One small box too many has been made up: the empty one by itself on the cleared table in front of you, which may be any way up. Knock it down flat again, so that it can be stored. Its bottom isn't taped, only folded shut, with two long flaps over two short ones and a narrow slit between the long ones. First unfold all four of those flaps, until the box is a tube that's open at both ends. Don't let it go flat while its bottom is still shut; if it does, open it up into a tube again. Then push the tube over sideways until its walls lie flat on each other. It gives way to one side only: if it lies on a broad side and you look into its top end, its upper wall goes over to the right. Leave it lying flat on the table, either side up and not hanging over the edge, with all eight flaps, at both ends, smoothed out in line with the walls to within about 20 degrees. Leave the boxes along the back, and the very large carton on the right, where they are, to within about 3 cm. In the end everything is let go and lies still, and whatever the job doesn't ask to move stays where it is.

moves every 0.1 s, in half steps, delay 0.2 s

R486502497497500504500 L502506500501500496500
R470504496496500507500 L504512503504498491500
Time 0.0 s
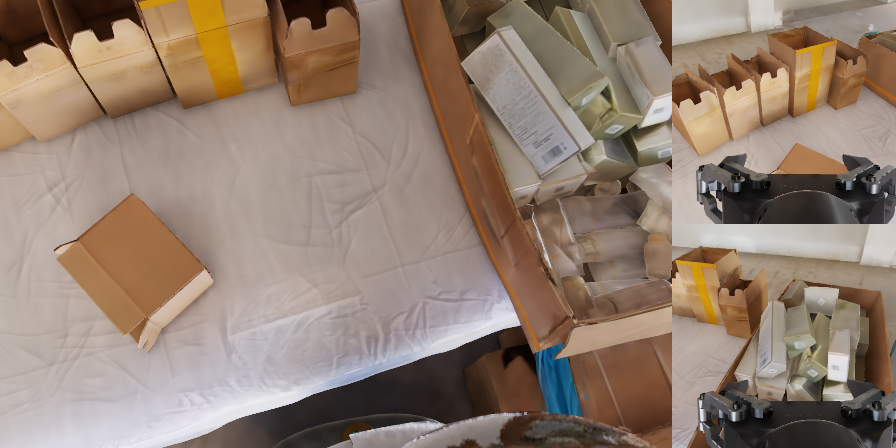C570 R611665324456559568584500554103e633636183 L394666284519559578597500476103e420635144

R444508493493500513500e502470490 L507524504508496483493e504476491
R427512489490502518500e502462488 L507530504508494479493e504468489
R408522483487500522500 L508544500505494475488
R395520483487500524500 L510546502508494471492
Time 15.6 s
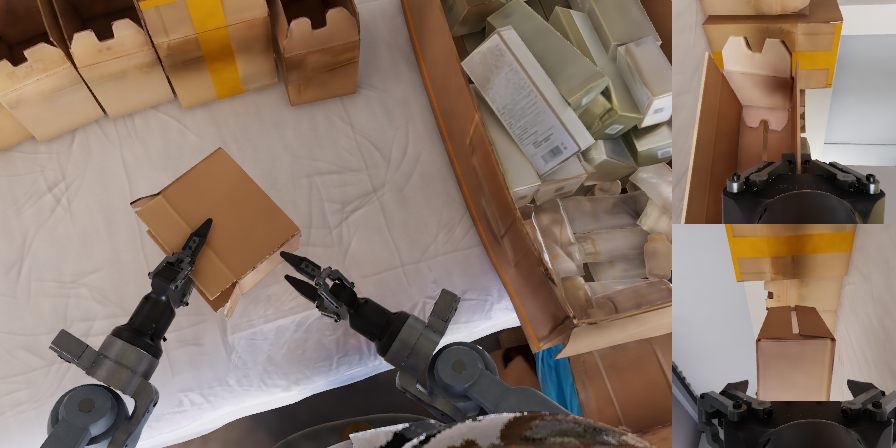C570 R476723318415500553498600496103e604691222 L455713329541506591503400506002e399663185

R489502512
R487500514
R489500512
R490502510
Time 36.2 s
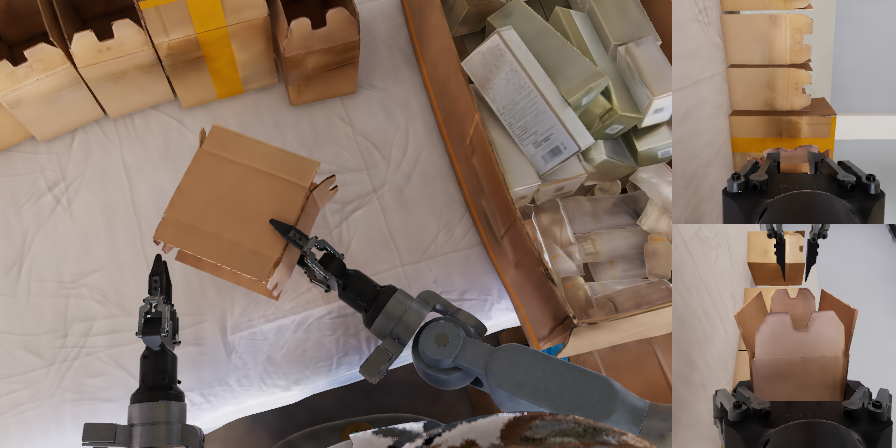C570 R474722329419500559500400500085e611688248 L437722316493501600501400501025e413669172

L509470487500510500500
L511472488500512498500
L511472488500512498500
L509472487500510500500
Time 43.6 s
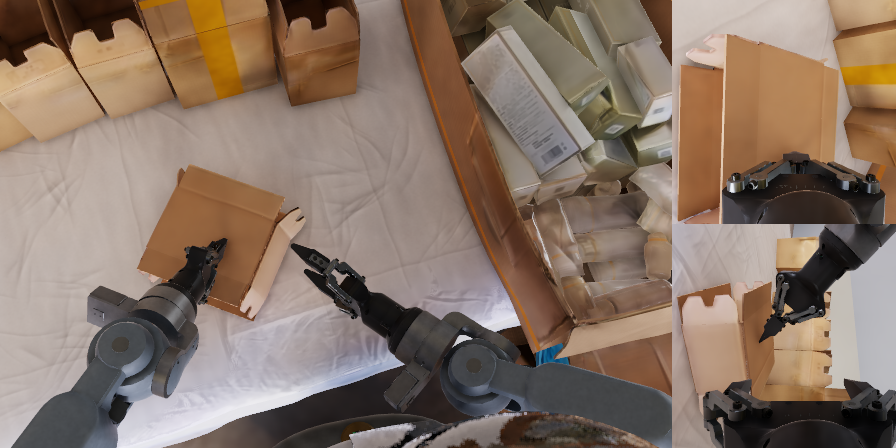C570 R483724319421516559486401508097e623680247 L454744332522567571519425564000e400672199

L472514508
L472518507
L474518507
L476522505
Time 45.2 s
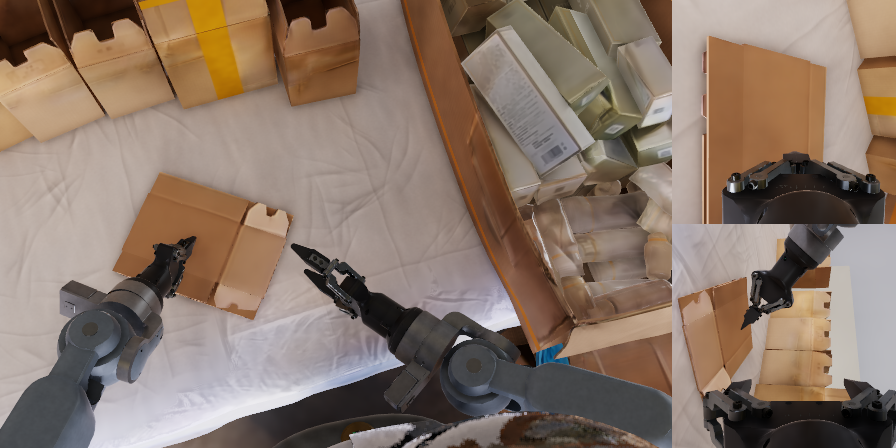C570 R483724319421516559486401508097e623680247 L440759337522567571519425564000e403675202

L496518499
L498508500
L502500498
L511478498
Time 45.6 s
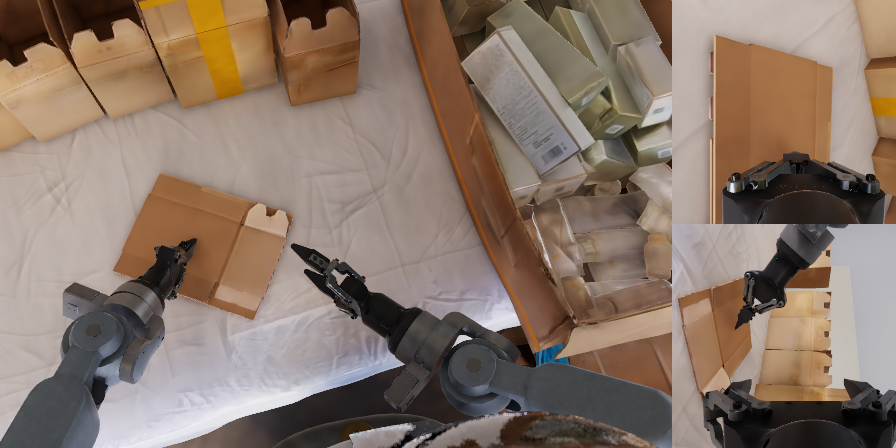C570 R483724319421516559486401508097e623680247 L440763337522567571519426564000e404677201

L517458495
L534450495
L544452493
L540464494
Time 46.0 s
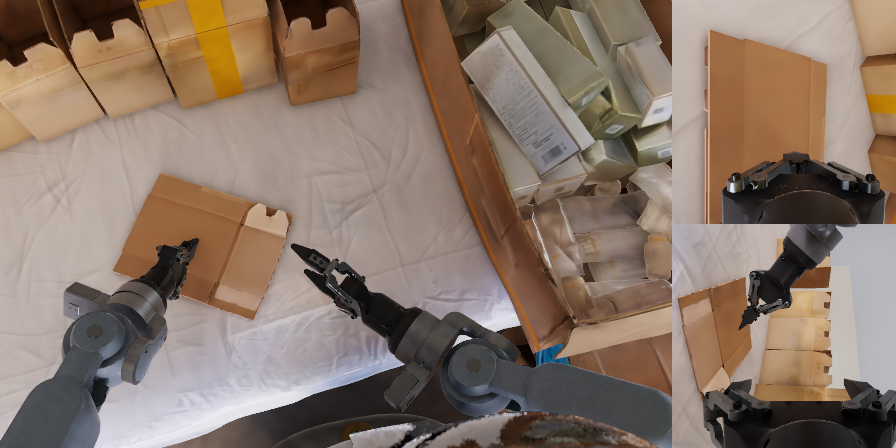C570 R483724319421516559486401508097e623680247 L442757336521567571519426564000e404676200

L527474495
L513488498
L506496499e507506495
Le507506495
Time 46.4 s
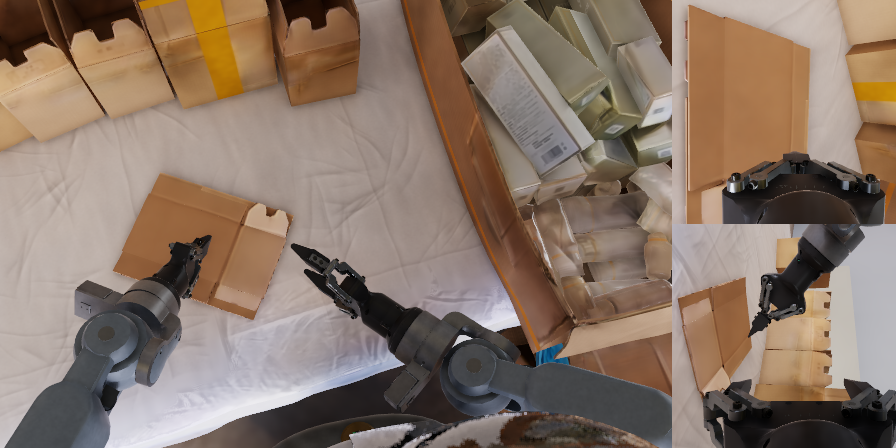C570 R483724319421516559486401508097e623680247 L448752335522567571519425564000e404676199

hold
hold
hold
L513502505
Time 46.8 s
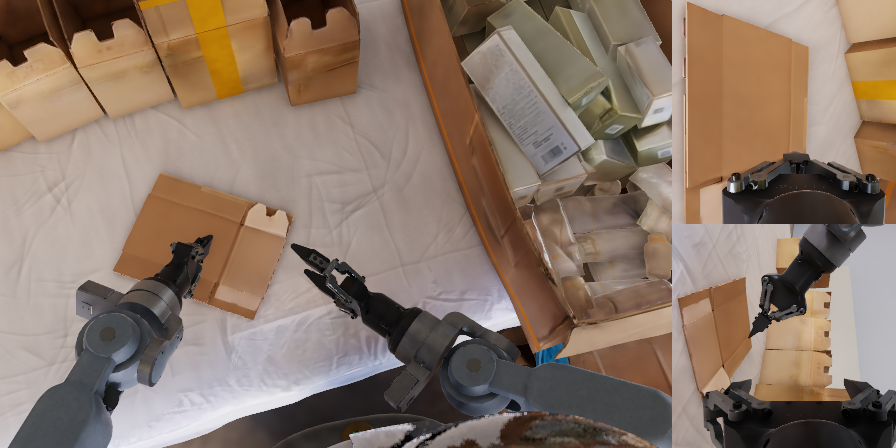C570 R483724319421516559486401508097e623680247 L448752335522567571519425564000e405677200

L526504513
L546508526
L556514534
L565524540
L562532545
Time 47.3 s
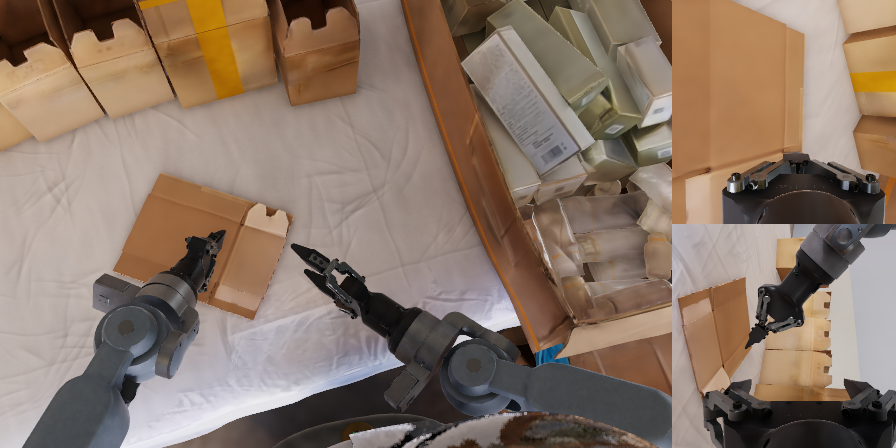C570 R483724319421516559486401508097e623680247 L457753339522567571519425564000e410681203

L541536537e550540535
L523538527e540528525
L505532515
L500524512
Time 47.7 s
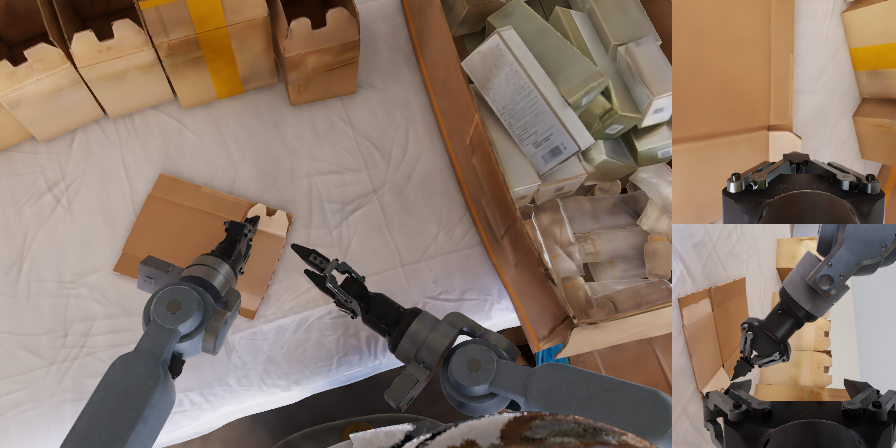C570 R483724319421516559486401508097e623680247 L467759347522566571519425564000e417688210

L498514508
L501510504
L502504502
L502504502
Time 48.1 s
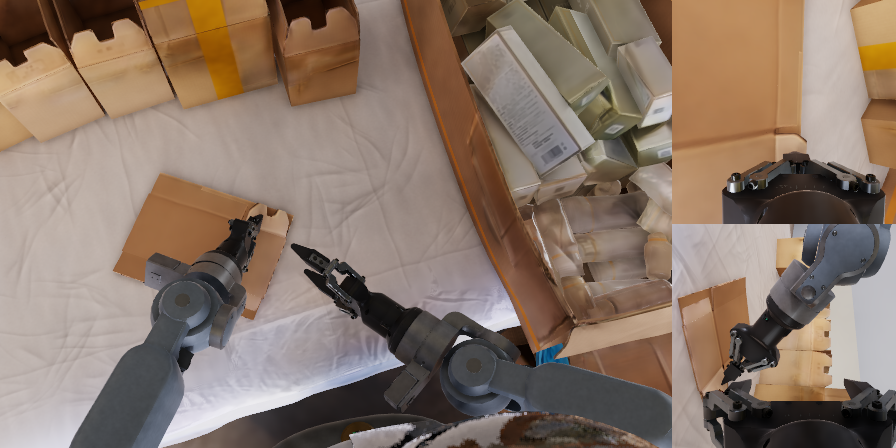C570 R483724319421516559486401508097e623680247 L467763348522567571519425564000e420690212

hold
hold
hold
hold
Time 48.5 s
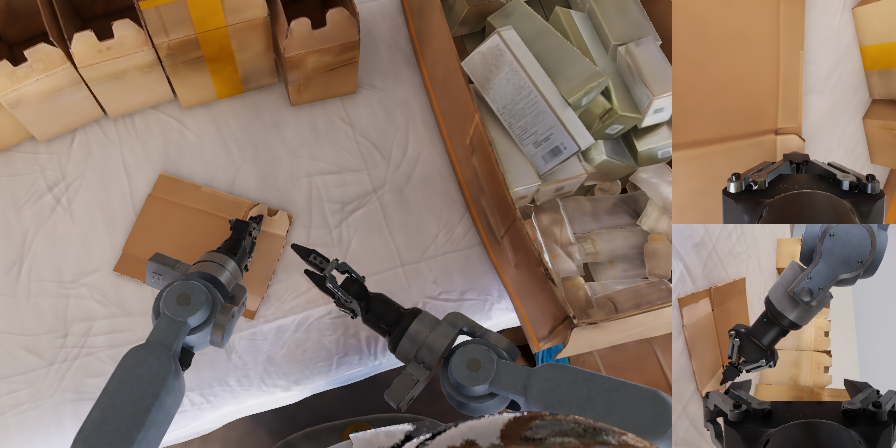C570 R483724319421516559486401508097e623680247 L467763349522567571519425564000e420690212

L498490500
L496478497
L493458494500500500514
L489446492500500500506
L477428483502500500521
L465418472502500500516
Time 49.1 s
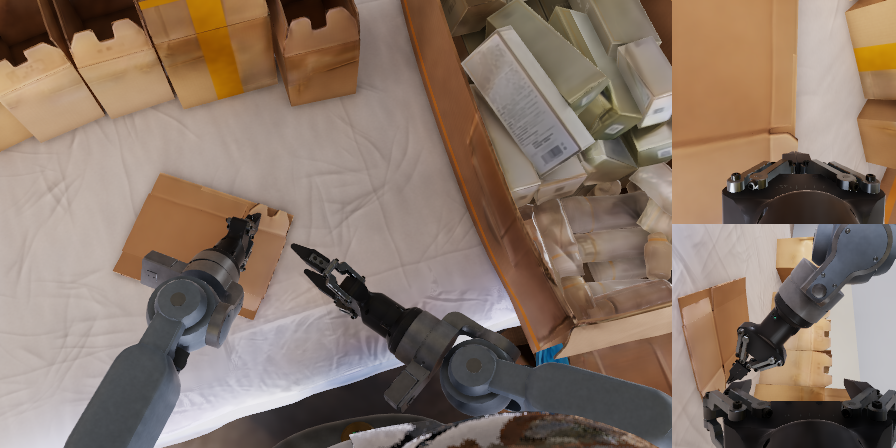C570 R483724319421516559486401508097e623680247 L466757347522567571519426564007e417688210

L447416459502500500537e460462445
L437416448502500500528e456452434
L438432444500500500528
L443444450500500500515
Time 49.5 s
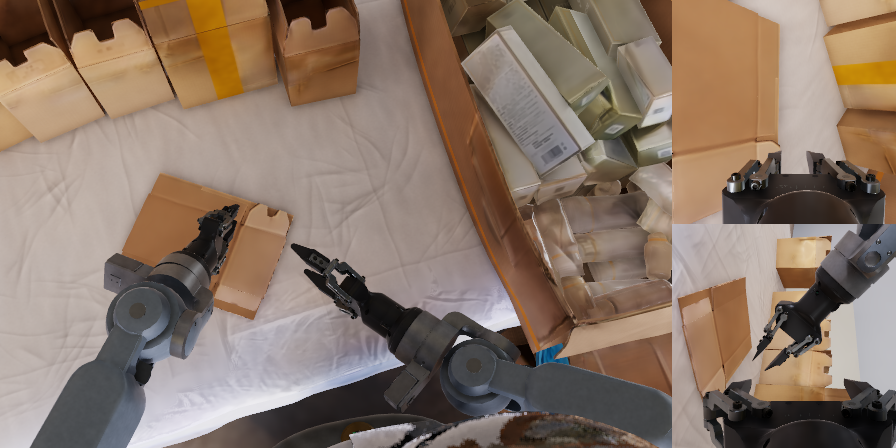C570 R483724319421516559486401508097e623680247 L455742339521567571519426564042e409681202

L461464461500500500512
L473476474502500500506
L491488486
L497496495
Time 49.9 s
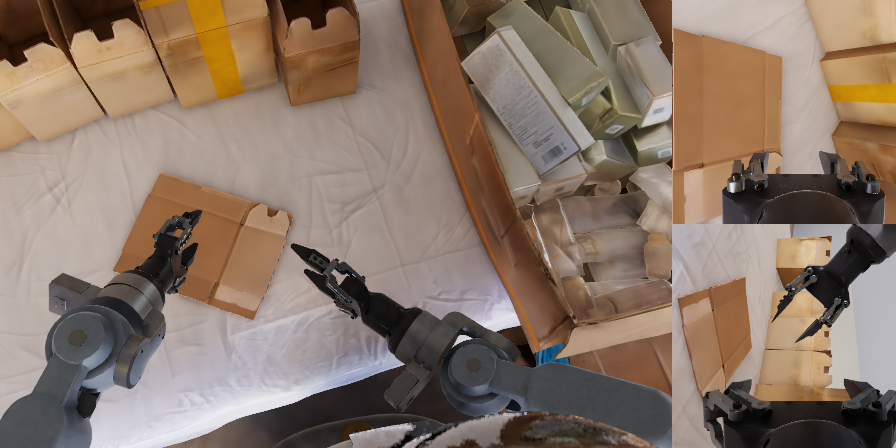C570 R483724319421516559486401508097e623680247 L446734332521567571519426564059e402672193

hold
hold
hold
hold
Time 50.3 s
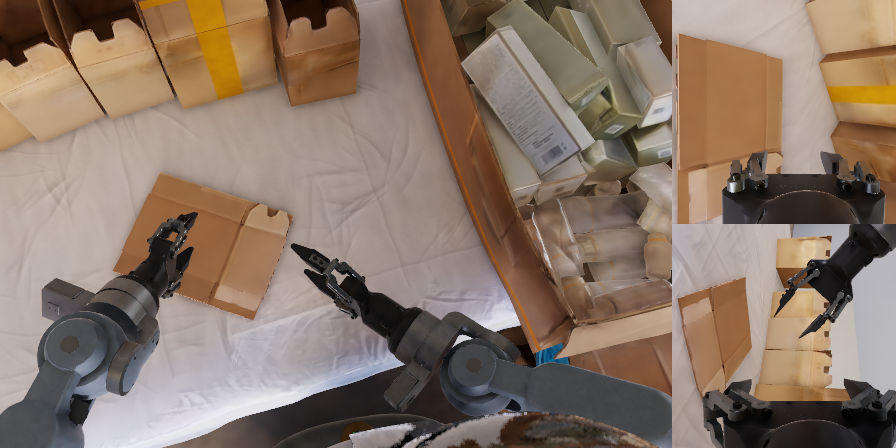C570 R483724319421516559486401508097e623680247 L445733331521567571519425564060e401670192

hold
hold
hold
hold
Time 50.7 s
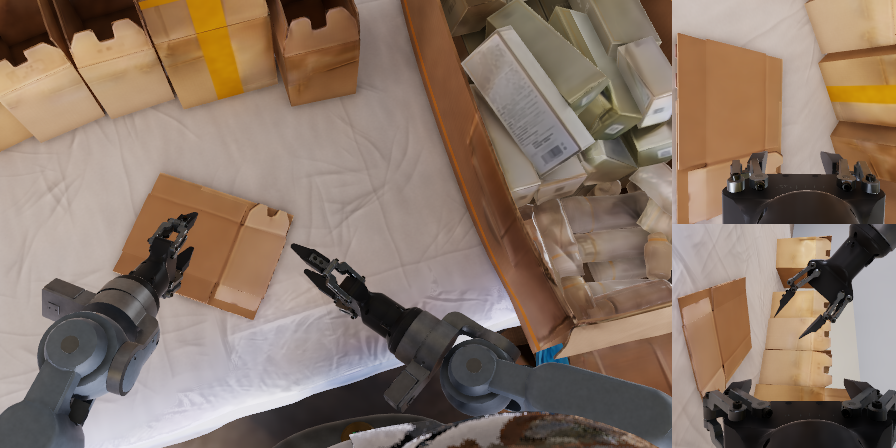C570 R483724319421516559486401508097e623680247 L445733331521567572519425564060e401670192

hold
hold
hold
hold
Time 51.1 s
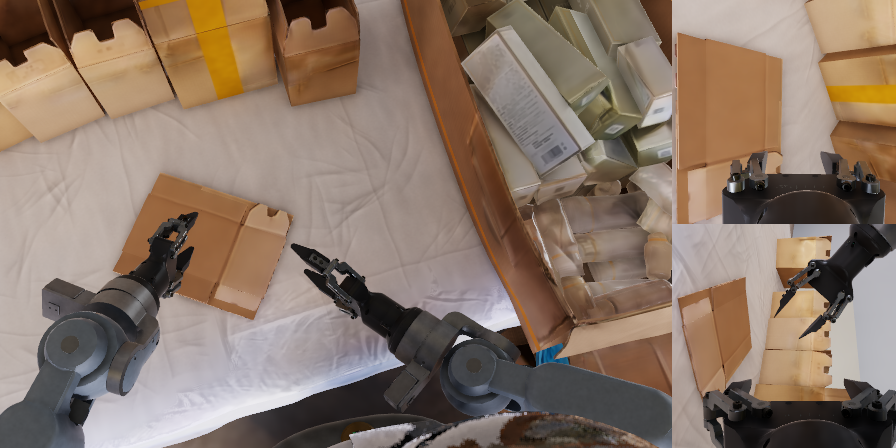C570 R483724319421516559486401508097e623680247 L445733331521567572519425564060e401670192

hold
hold
hold
hold
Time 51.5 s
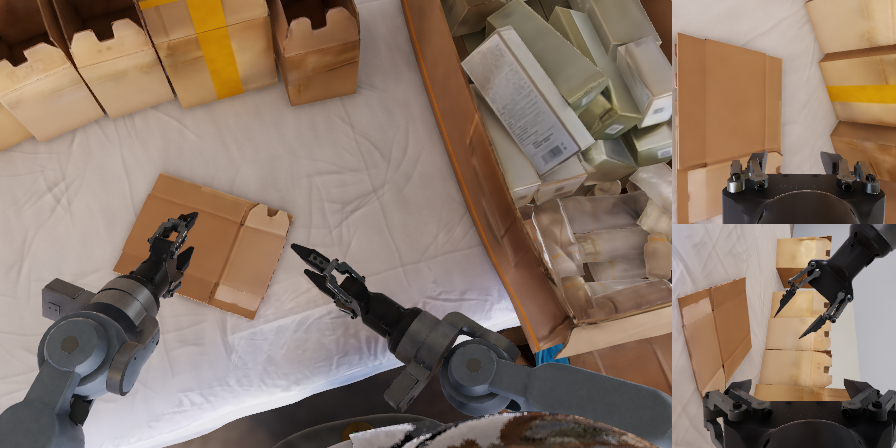C570 R483724319421516559486401508097e623680247 L445733331521567572519425564060e401670192

done
